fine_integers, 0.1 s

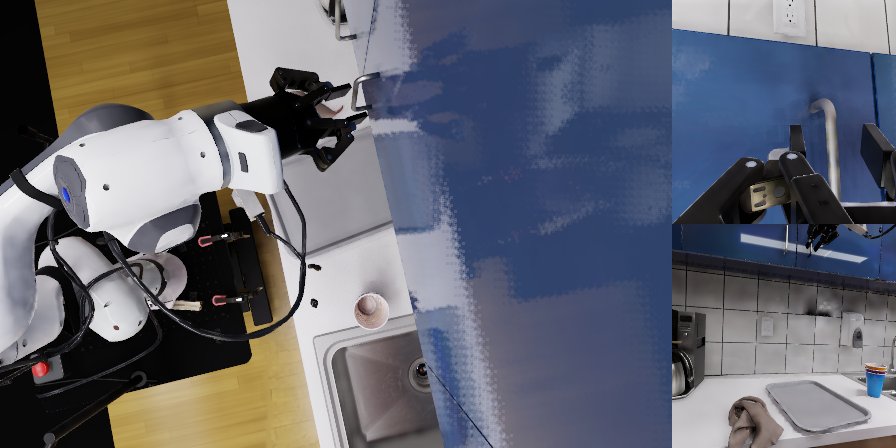R 580 146 838, 82 23 -52, -27 96 0, 40. Camera 515 -38 1362, 2 6 -100, 97 -23 0
58002,14579,83757,-2937,21049,1660,3964

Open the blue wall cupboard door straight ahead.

59027,14930,84221,-3015,20944,1691,11
